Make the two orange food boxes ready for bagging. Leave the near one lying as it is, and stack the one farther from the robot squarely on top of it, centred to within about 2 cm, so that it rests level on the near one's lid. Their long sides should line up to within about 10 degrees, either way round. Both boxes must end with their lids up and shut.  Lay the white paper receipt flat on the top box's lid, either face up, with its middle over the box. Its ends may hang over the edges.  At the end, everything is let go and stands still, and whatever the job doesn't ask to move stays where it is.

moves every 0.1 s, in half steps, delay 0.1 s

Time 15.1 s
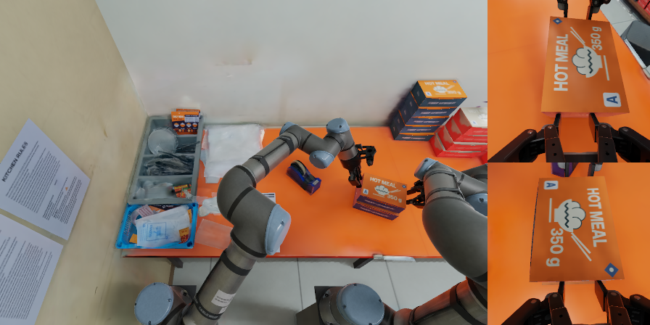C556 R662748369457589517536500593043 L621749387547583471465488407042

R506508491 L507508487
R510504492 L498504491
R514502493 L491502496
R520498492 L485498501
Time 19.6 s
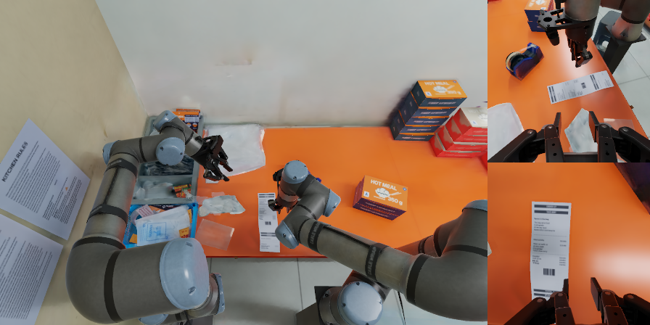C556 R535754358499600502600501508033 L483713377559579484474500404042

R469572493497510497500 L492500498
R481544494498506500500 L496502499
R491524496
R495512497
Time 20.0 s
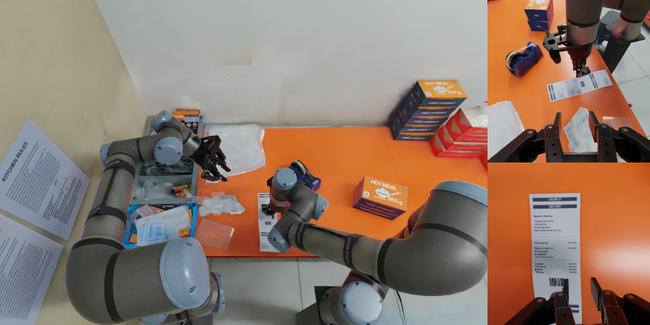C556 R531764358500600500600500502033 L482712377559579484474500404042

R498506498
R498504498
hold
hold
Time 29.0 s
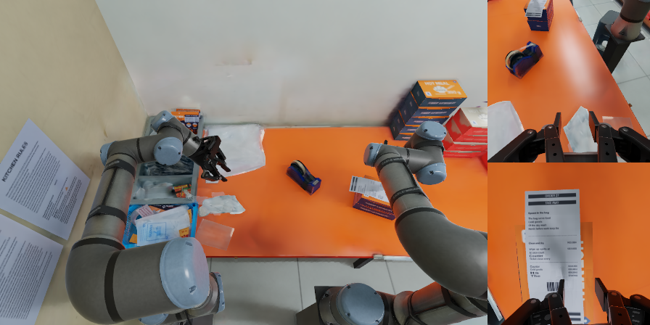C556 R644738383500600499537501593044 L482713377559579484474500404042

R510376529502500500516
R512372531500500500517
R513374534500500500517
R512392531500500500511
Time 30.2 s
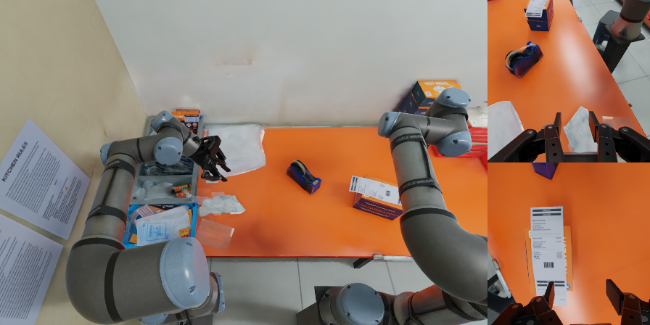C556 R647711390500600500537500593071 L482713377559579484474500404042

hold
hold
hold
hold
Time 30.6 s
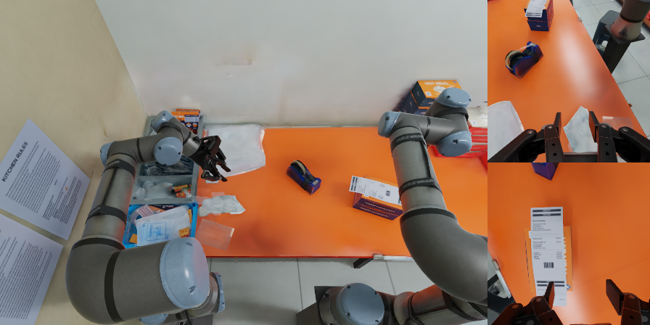C556 R647711390500600500537500593071 L482713377559579484474500404042

hold
hold
hold
hold
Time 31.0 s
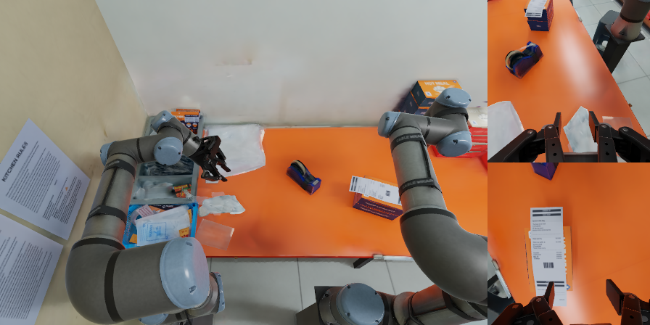C556 R647711390500600500537500593071 L482713377559579484474500404042

hold
hold
hold
hold
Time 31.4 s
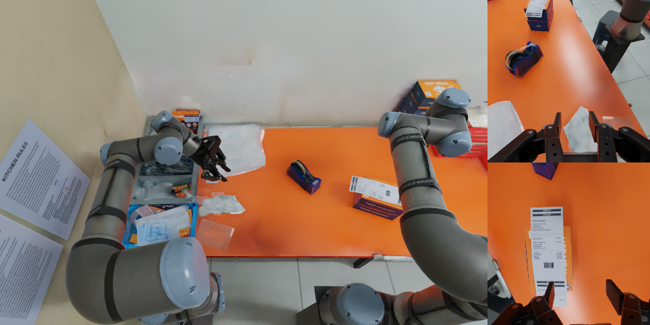C556 R647712390500600500537500593071 L482713377559579484474500404042

done
